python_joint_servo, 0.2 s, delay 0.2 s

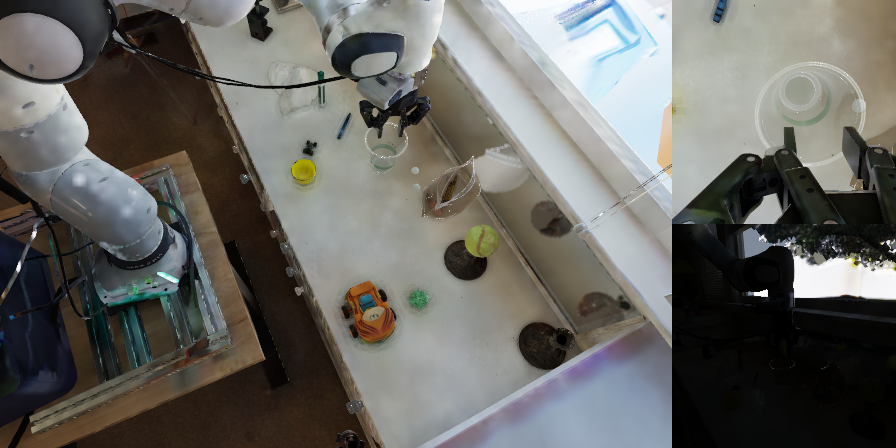R joints 34 8 -37 -121 8 128 104, 566 -21 149, 1 2 -100, 93 -36 1, 40. Camera 236 -462 877, 17 37 -91, 91 -42 0
arm.servo_j([0.595, 0.144, -0.653, -2.109, 0.132, 2.230, 1.821])
arm.gripper.move(0.040)

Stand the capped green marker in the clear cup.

arm.servo_j([0.695, 0.086, -0.605, -2.149, 0.059, 2.218, 2.057])
arm.gripper.move(0.047)
